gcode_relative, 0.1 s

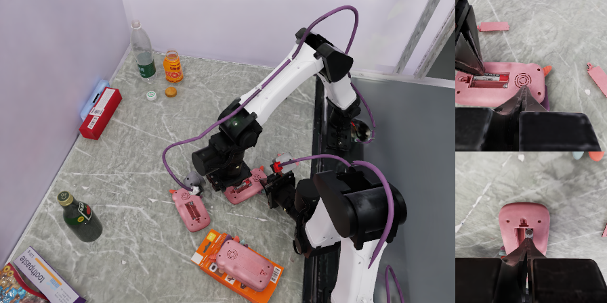R 276 -15 43, 9 8 -99, 68 -73 0, 0. L 207 -40 39, 67 -71 -21, -73 -68 2, 0. Camera 216 461 850, 10 -58 -81, -98 -19 1

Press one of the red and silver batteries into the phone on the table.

T1 G91 G1 X-1.4 Y-1.0 Z-2.0
